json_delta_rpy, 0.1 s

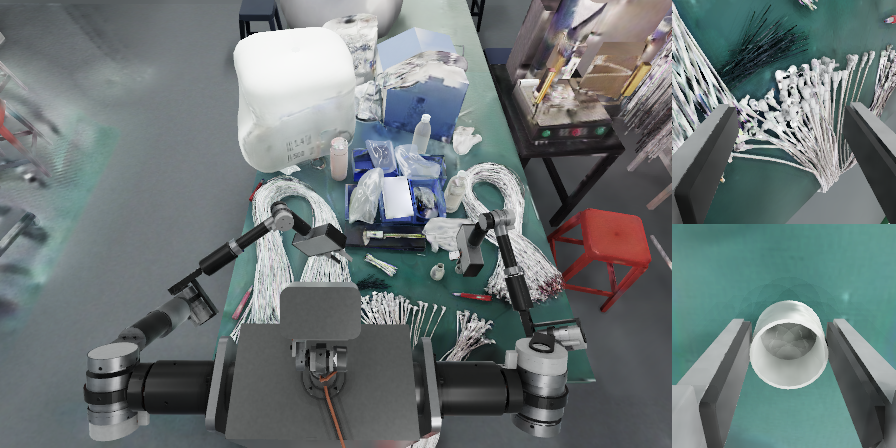R 495 -455 51, 0 -1 -100, 100 0 0, 29. L 464 -40 160, -14 -64 -76, -16 -74 65, 43. Camera -147 -21 1301, 55 0 -84, 1 -100 0

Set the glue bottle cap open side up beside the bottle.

{"right": {"position": {"x": 0.3, "y": 0.4, "z": -2.7}, "grip": 0.29}, "left": {"position": {"x": 0.3, "y": 4.0, "z": -0.5}, "rotation": {"roll": 0.9, "pitch": -0.1, "yaw": 0.1}}}
